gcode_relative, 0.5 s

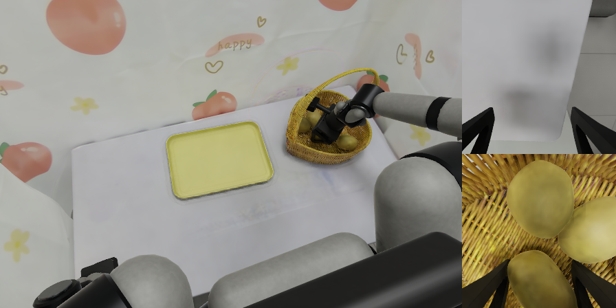R 398 -345 32, 23 17 -96, 60 -80 0, 56. L 152 314 68, 0 0 -100, -100 0 0, 70. Camera 23 76 822, 44 -16 -88, -33 -94 0

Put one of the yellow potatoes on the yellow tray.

T1 G91 G1 X-13.6 Y-5.5 Z36.3 A1.8 B-3.3 C-0.1 S30.0
